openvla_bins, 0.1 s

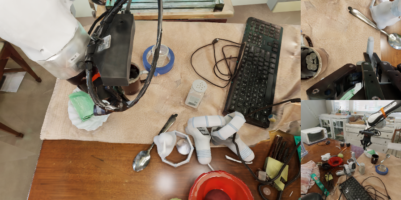R -64 7 458, 37 45 81, -5 88 -46, 9. Camera 556, 0 -46 -89

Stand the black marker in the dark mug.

130 118 128 128 137 123 1
